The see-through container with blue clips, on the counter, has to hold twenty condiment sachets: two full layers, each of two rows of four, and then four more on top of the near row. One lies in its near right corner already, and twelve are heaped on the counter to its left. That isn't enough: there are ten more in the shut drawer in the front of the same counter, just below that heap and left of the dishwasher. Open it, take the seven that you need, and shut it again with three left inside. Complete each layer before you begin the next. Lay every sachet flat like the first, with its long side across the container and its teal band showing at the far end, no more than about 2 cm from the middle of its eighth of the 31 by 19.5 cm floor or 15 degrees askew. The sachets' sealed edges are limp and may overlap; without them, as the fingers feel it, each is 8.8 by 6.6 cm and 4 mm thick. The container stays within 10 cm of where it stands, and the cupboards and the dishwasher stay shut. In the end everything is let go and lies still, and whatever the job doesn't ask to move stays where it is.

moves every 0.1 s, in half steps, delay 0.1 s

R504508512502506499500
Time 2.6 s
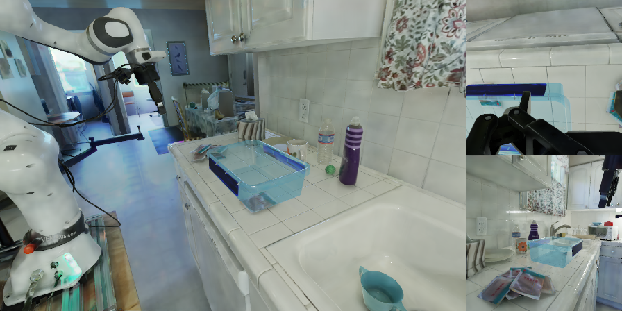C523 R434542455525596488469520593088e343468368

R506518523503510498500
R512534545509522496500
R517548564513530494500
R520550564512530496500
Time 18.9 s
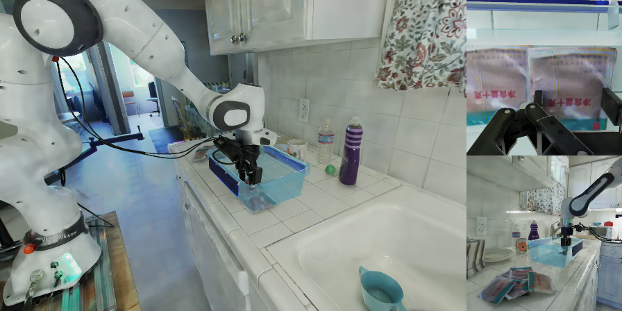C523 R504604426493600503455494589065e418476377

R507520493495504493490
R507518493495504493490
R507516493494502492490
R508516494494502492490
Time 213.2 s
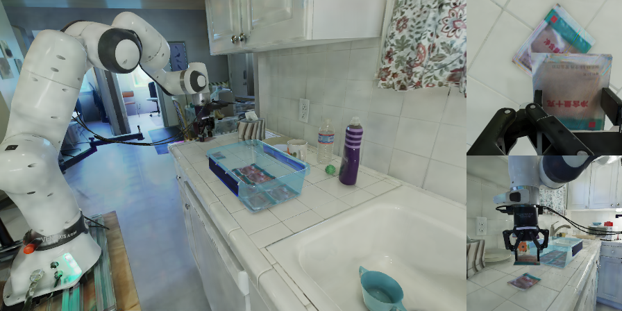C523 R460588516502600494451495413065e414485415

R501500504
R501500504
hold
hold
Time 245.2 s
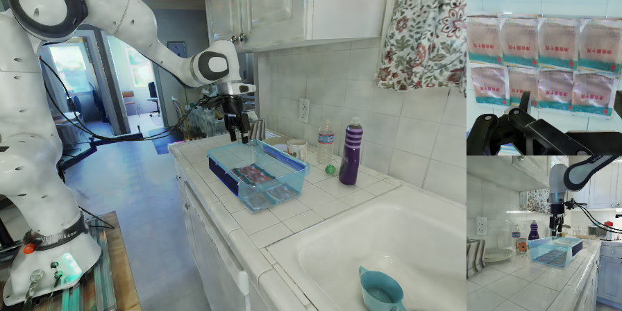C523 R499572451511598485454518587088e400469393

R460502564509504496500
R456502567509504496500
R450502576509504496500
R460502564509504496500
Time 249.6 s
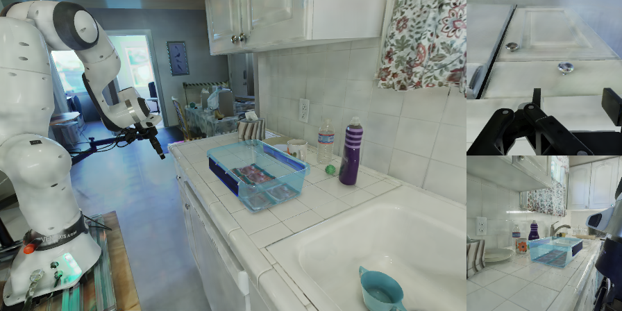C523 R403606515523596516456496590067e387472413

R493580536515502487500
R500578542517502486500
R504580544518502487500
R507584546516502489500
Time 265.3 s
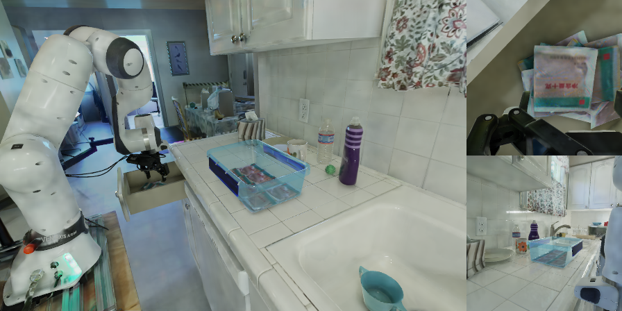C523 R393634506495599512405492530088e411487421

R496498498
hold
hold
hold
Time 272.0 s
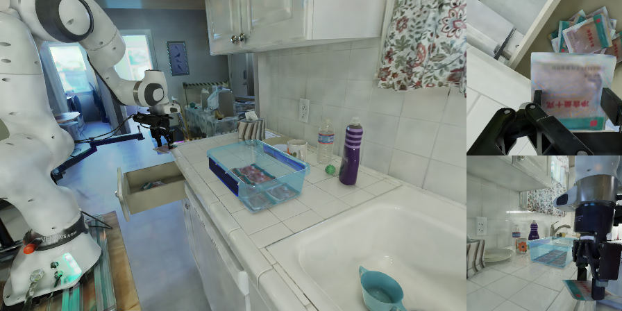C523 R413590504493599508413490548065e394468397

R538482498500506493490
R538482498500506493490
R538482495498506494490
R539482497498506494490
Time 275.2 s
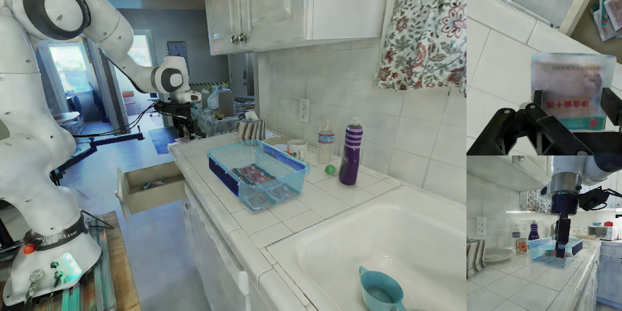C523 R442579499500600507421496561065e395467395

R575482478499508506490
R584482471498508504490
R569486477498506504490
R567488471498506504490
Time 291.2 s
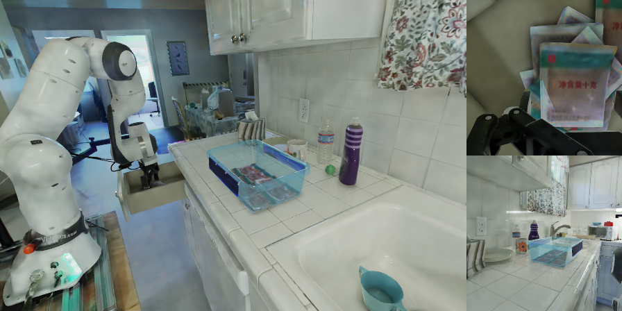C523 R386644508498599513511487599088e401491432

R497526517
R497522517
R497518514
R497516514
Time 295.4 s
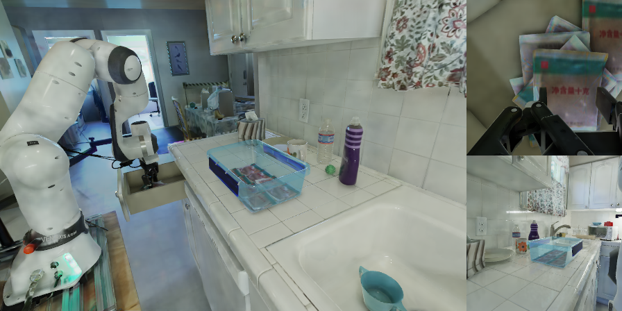C523 R385641512494599513511488599056e404491430

R527362462499472488500
R526380460501462487500
R526398460500454486500
R525406463501450487500
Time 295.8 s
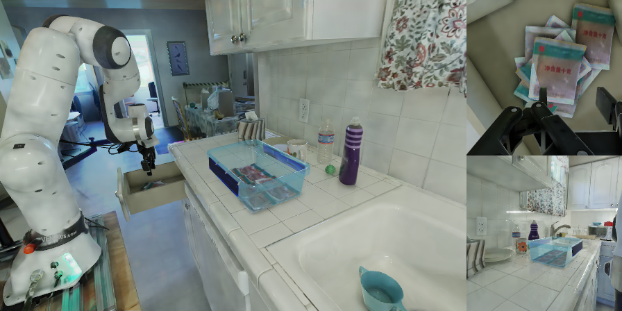C523 R386622510493599512497487599056e403480417

R528410466501450487500
R530410470500450486500
R537412469501450484500
R544414472501448484500
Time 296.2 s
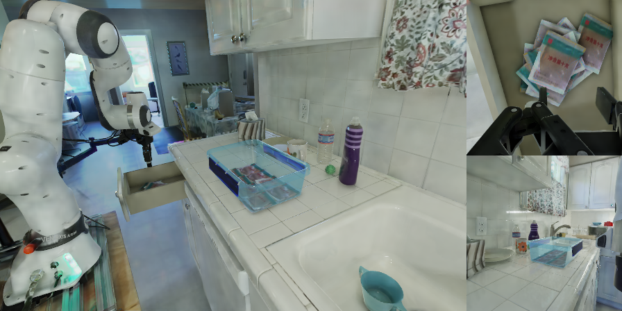C523 R388609508492599511470487595056e401474408

R557420473500448483500
R568428475500450483500e420460451
R577440478500450483500e428468462
R581450483500454483500
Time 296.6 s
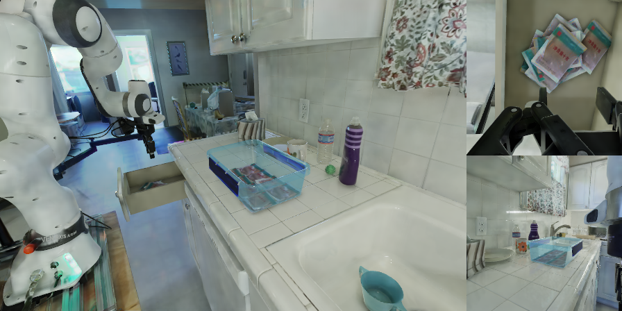C523 R393598505492599511445487583056e396469400

R570460488500464483500
R563466496500472486500
R555470498501476487500
R550472502500478490500
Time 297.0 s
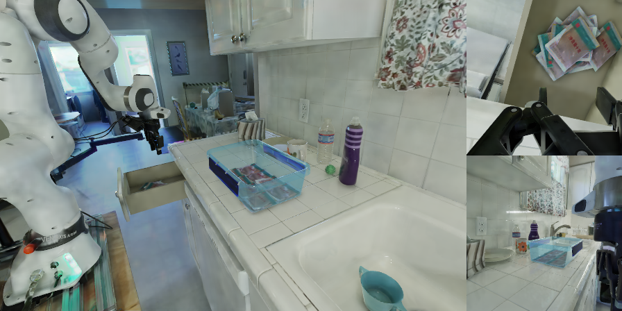C523 R401594503494599509430489570056e392467397

R547474501500482490500
R543474502500486490500
R536478502502490492500
R534478503502490492500
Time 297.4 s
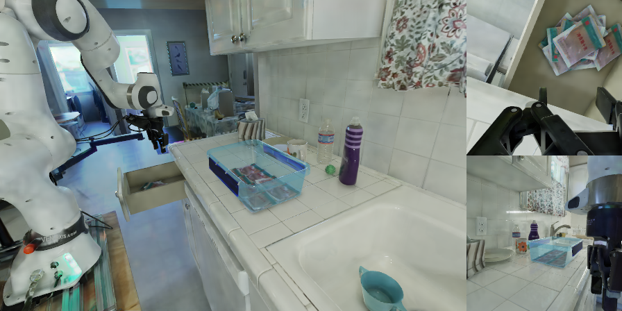C523 R406592503494599509423490563056e392467396

R534478503500490493500
R537478504499490491500
R532478504500492493500
R528482505502496492500
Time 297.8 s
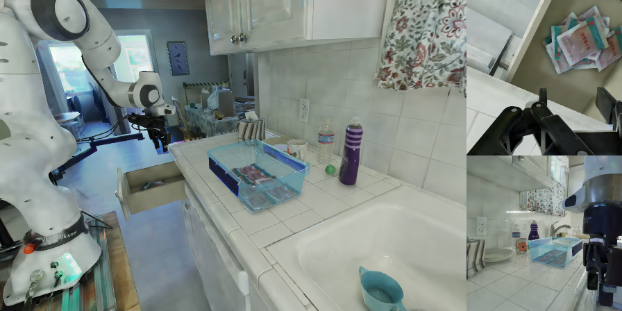C523 R408591503494599509419490558056e392467396

R525484505500498493500
R522486504500500493500
R521486505500502493500
R521486505500502493500
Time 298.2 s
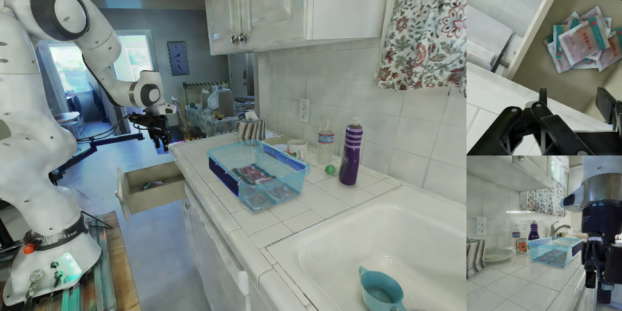C523 R409591503494599509418490557056e393467396

R519488504500502493500
R517492500500500493500
R513496498500500493500
R509498496
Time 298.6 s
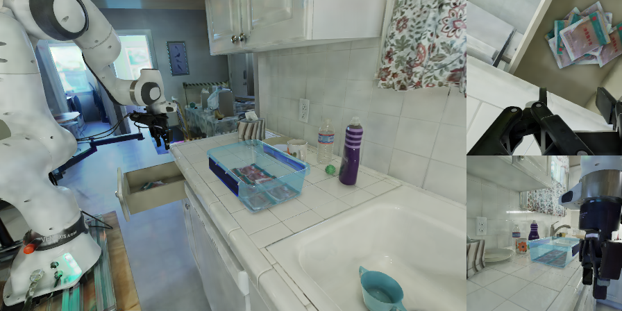C523 R410589504496599509418491557056e392467396

R505500497
hold
R499504498
R496504498
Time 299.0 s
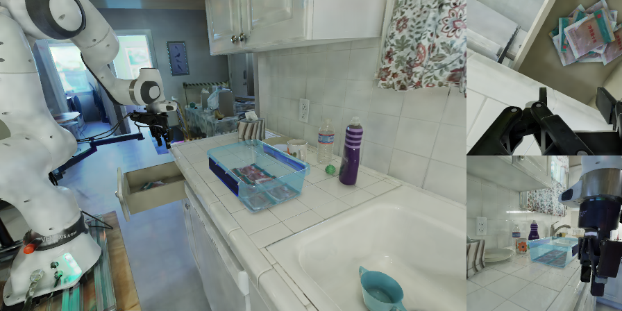C523 R411589504498600509418493556056e391466396

R496504498
R496504498
R497504499
hold
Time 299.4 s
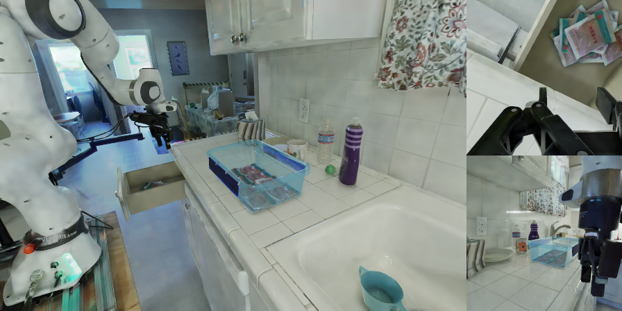C523 R411589503498600509418493557056e391466396

hold
hold
hold
R490504507501506502532
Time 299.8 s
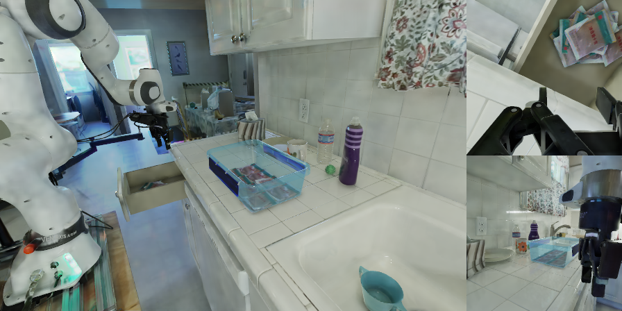C523 R411589503498600509418493557056e391466396

R484508511501512502532
R464522522501526504529
R447532532502538506520
R437546539504546509511
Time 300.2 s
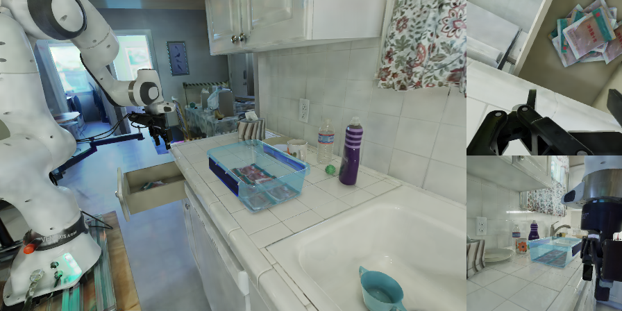C523 R409590504499600508423494564081e391467397

R432556539504552509500
R438568533502554510500
R442576528504554512500
R450584523504554512500
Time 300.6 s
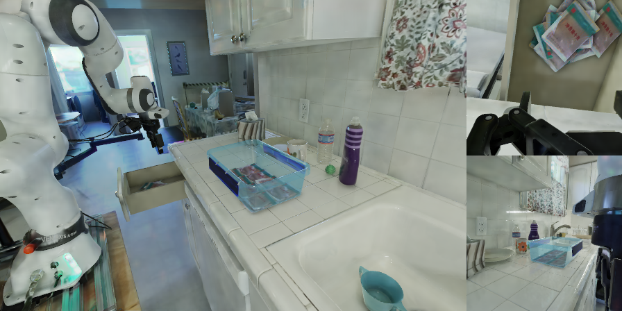C523 R400597508500599510443492582087e395469402

R455590516501556512500
R460594508501556512500
R461596507501556512500
R462596505501554512500
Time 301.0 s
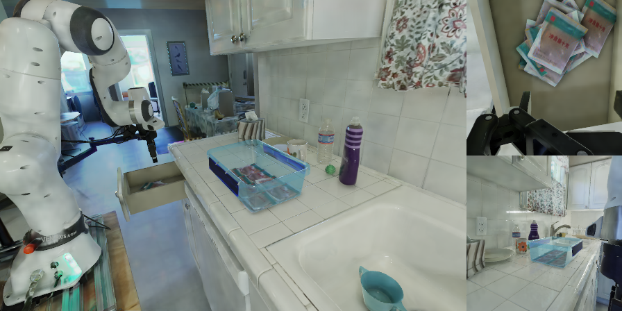C523 R394608510499599512469488594087e399474409

R462596505500554510500
R463596503500556510500
R465598502500556510500
R474602501500540507500
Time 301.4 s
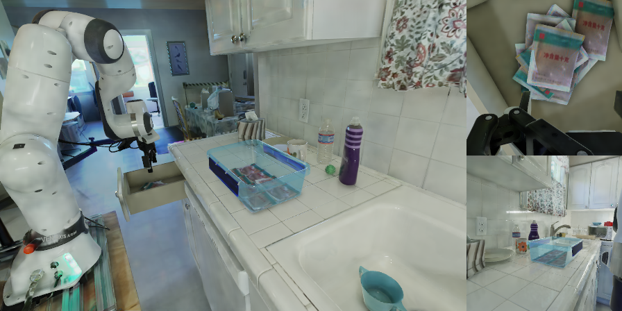C523 R389620511498599513498487599087e401479417

R484604501498524504500
R492600503499514503500
R495590506498508501500
R498578508
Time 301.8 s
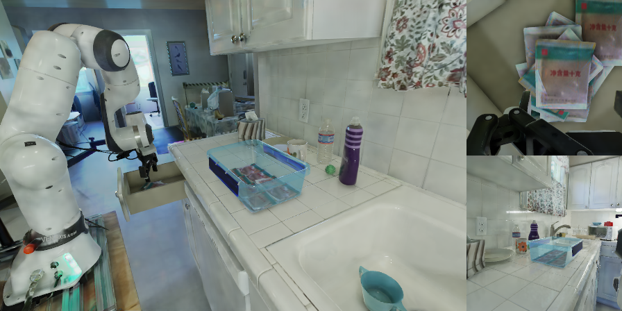C523 R386633510498599514512487598087e400484425

R497568509
R500558510
R498550508
R500546507
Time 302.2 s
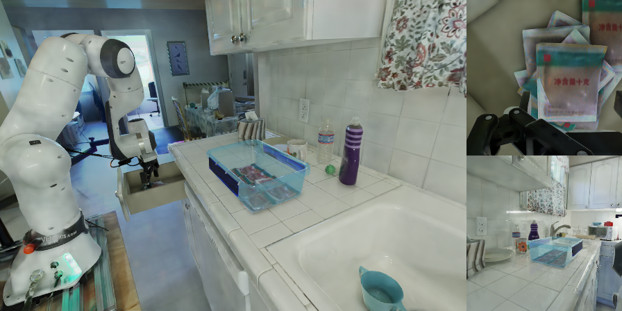C523 R386640510497599514513487598087e400489430

R499542506
R501540504
R499540503
R499540503
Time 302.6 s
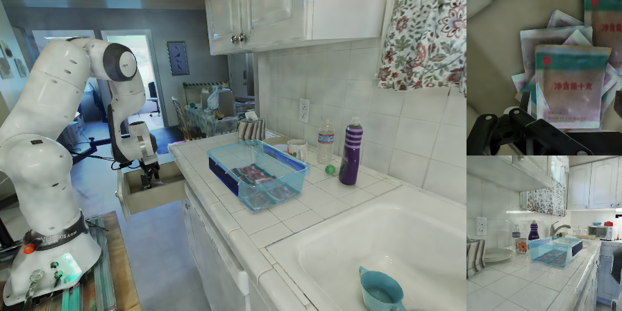C523 R386643511497599514514487598087e400492433

R499534503
R500528500
R500524500
R502522499
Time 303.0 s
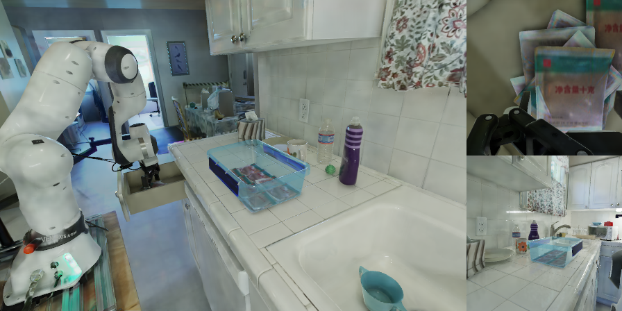C523 R385645511497599514514487598087e400493434

R502520499
R500520500
R500518500
R498514501
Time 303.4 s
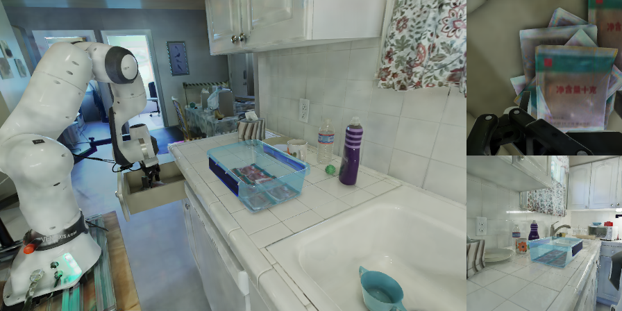C523 R386646511498599513513487598087e400494435

R500508500
hold
hold
hold
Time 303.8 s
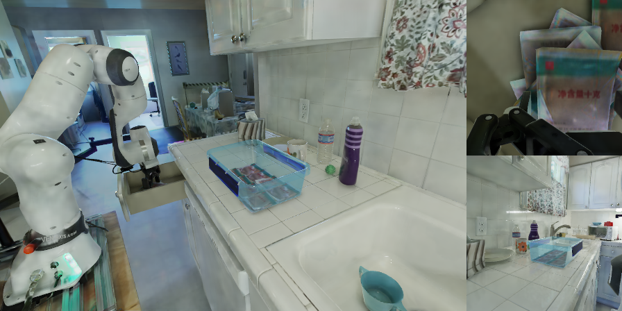C523 R386648511498599513513487598087e400495436

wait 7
R499498503501498502500
R500498507
R502498506
R502500506
R501500504499498503468
R501500502499498503468
R501502502499498503471
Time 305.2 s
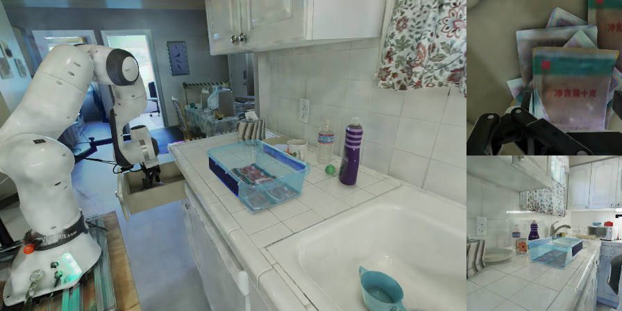C523 R386648512498599514513487598080e400495436

R498502501498498501480
R498502501498496501490
R497504499498498501491
R500504500498498501491
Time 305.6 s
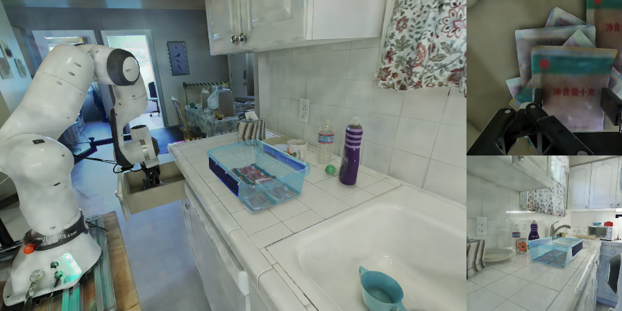C523 R386647512497599514513486598064e401495436

R502506499498500501491
R500504500
hold
hold
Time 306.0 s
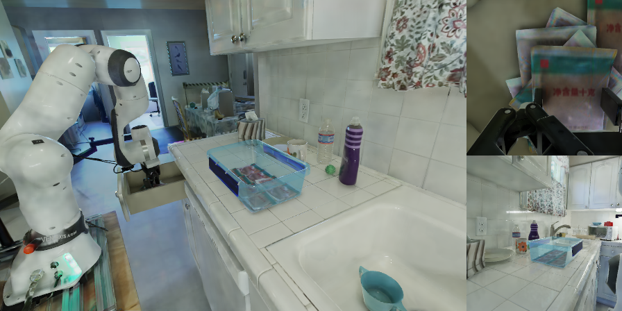C523 R386648512496599514512487598064e401495436

hold
R499490498
R501480497
R501450494
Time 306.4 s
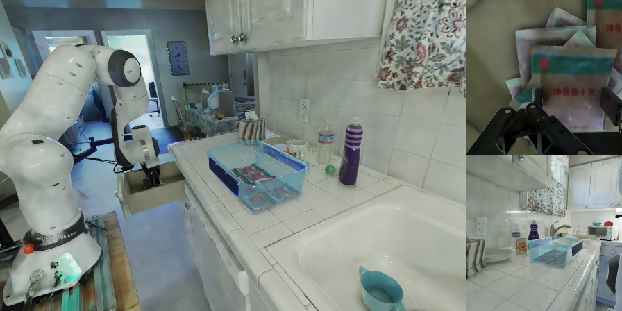C523 R386648512496599513512487598064e402495435

R506420491
R511394485
R513376474
R513392466
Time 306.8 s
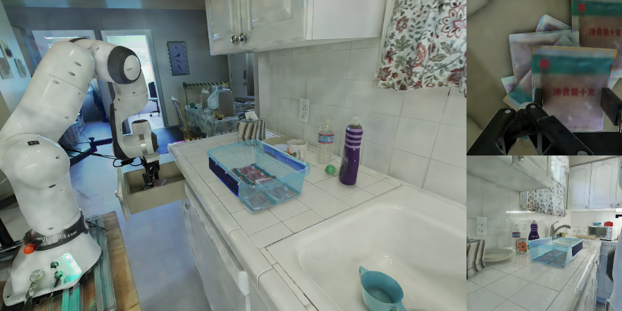C523 R385640514494599514513487598064e403492431

R510414462498500494490
R508446463498500494490
R504470468
R503484473
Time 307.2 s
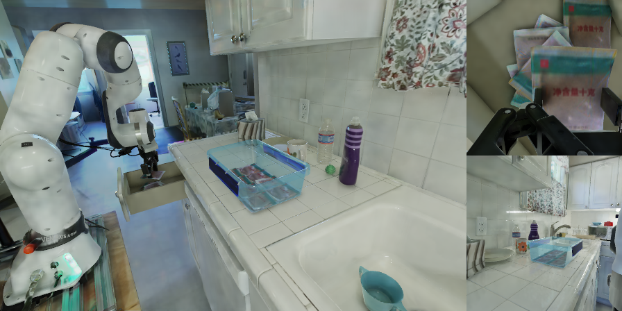C523 R386629513495599514513487598064e402484424

R504488478
R505488482
R506486484
R505486487
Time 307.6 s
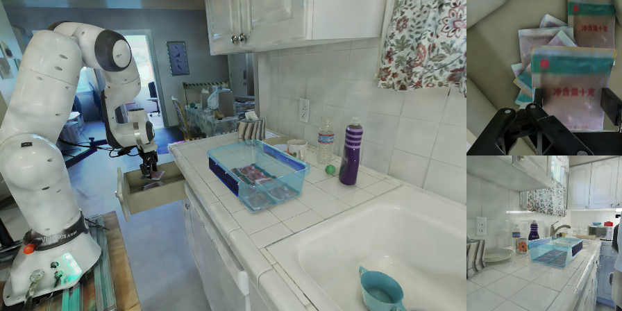C523 R386628511495599513513488598064e402483423

R503488491
R501492494
hold
hold
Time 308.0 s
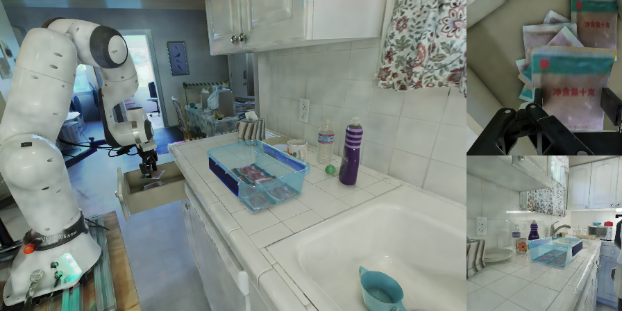C523 R387627510497599513512488598064e400481421

R498502504
R498504504
R499504506
R499504506
R498504504
R499504506
R498504504
R498504504
R498504504
R498504504
R499502503
hold
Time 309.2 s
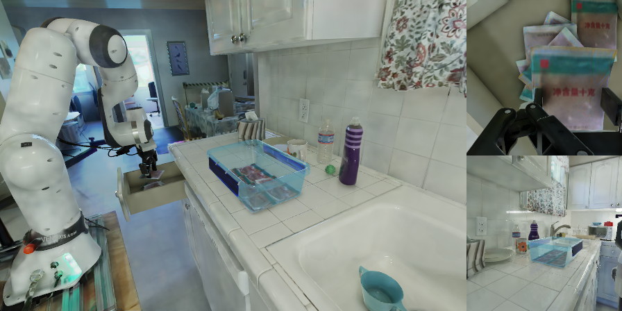C523 R387627509497599513512487598064e400481421

R502500503
R502500503
R504490502500494500490
R504482499499488498490
R508458494499472496490
R512438489498460494490
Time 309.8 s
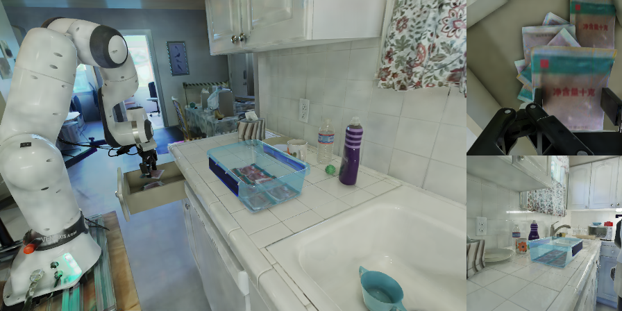C523 R387626510496599514509487599064e401481420

R519420482496452491490
R523408474496448488490
R524404469495444486490
R523406460494444485490
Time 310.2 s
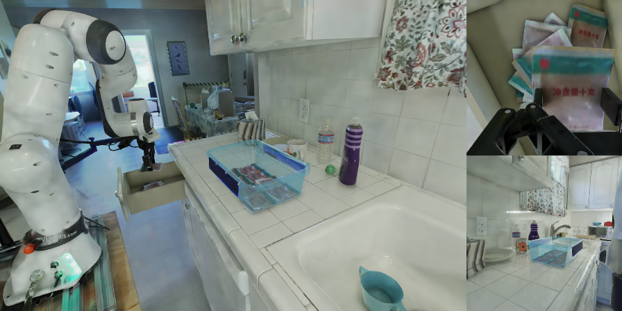C523 R388616512493599514487485598064e402477414

R530412455494442485490
R536416453495442482490
R550426456495442482490
R560432456495444482490
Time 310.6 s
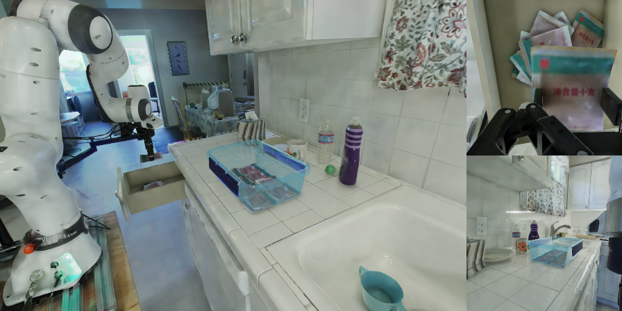C523 R391602510493599513459485590064e399472405

R572444460493444483490
R579452463493444483490
R583460469493442486490
R585462475494442487490
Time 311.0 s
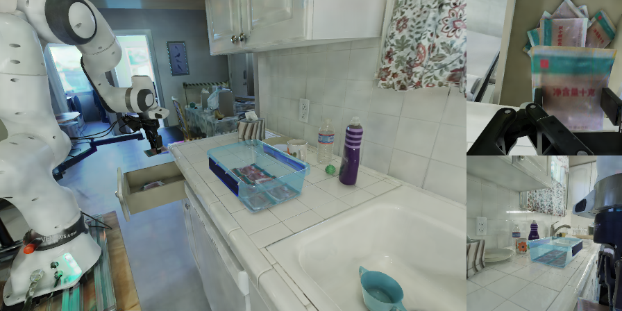C523 R401594507495599512434488575064e394468399

R584464481494442487490e486492487
R583464484493442490490e493496490
R582464485493442490490
R582462485493444490490
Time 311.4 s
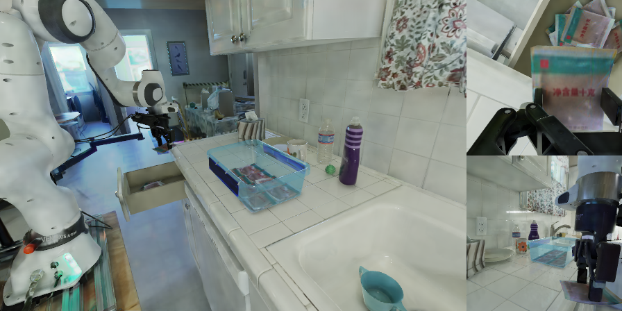C523 R413590506496599510415492552064e395468397

R585462485493444490490
R585464485494442492490
R586466487494442492490
R589468487494442492490
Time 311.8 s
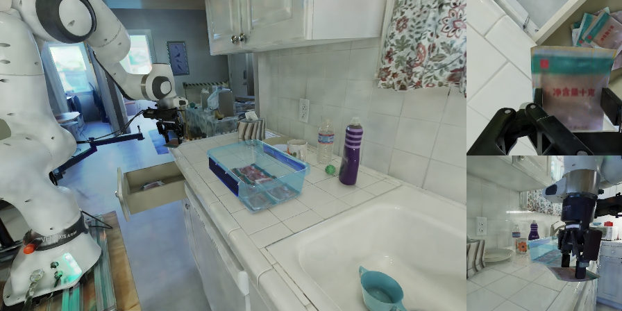C523 R425585505498600509404495527064e397468395

R589470487493442493490
R589470487493440493490
R589472485494440495490
R590474482494440495490
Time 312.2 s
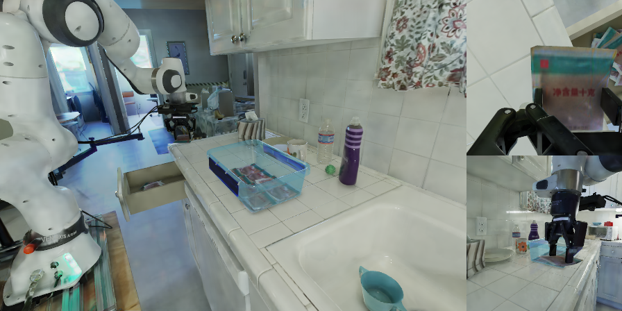C523 R437580503498600507400498499064e403470394

R589476477494442495490
R589476475494442495490
R586476470494442495490
R585478465493440493490
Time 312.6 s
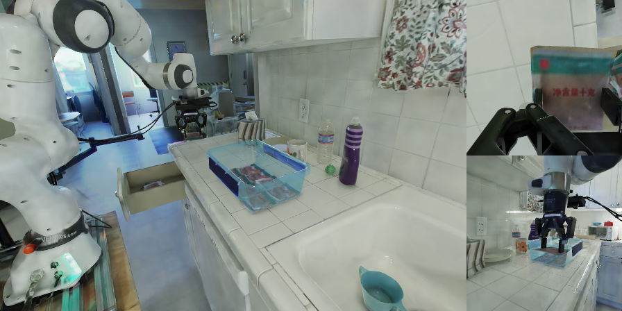C523 R449577501498600506404500470064e409472391

R584480459494440492490
R581480456495440493490
R578482451494442495490
R577482449494442495490
